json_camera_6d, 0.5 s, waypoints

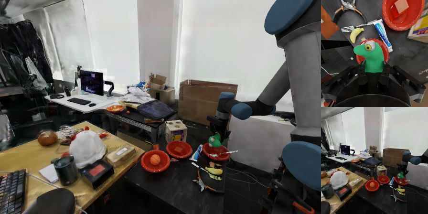R 370 202 812, -2 93 37, -46 -34 82, 48. Camera 621, 2 -93 -36
{"arm": {"position": [0.370, 0.202, 0.812], "rotation": [-0.887, 0.150, -0.437, -0.461, -0.339, 0.820], "gripper": 0.048}}

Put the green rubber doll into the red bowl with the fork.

{"arm": {"position": [0.376, 0.224, 0.829], "rotation": [-0.861, 0.168, -0.479, -0.507, -0.331, 0.796], "gripper": 0.008}}
